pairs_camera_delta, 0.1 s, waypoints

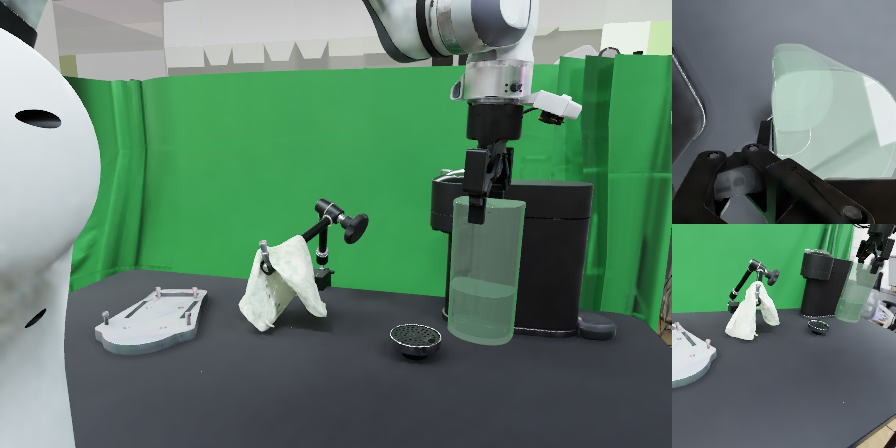R 222 -9 661, -1 98 21, -58 17 -80, 78. Camera 388, 0 -98 -20

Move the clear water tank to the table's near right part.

position x=+70 y=+18 z=+14 rotation rx=-0.9 ry=+16.0 rz=+3.1 grip=-40
